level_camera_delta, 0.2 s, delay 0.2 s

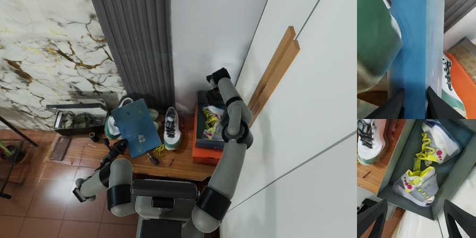R 200 915 622, -6 99 13, 93 1 36, 66. L -319 1259 559, 56 3 83, 57 -73 -37, 21. Camera 1346, 1 87 49, 100 -1 0

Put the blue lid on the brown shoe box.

R500500500500500500501 L499477495504508492479
